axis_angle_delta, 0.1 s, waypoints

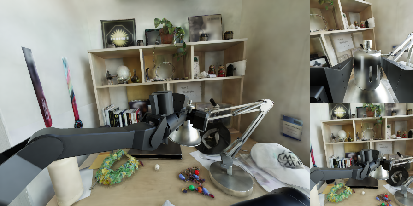R 685 -102 360, 100 -1 6, 0 -99 -17, 51. Camera 258 -268 480, 77 61 -19, 61 -79 -7

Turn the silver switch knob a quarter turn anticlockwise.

position: -0.5 -0.4 0.0; rotation: 0.07 -0.13 0.99 0.9; gripper: 4.8
